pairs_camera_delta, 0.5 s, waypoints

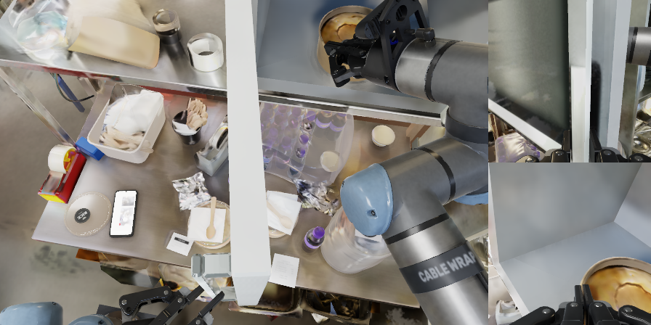R 154 -199 589, -45 -40 80, 74 -66 8, 4. L -43 163 417, 70 -53 47, 70 64 -32, 20. Camera 1040, 0 -45 -89

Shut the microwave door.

R: position x=+0 y=+3 z=+6 rotation rx=-0.3 ry=+0.1 rz=+0.0 grip=+25 | L: position x=+0 y=+0 z=+0 rotation rx=+0.0 ry=+0.0 rz=+0.1 grip=-20
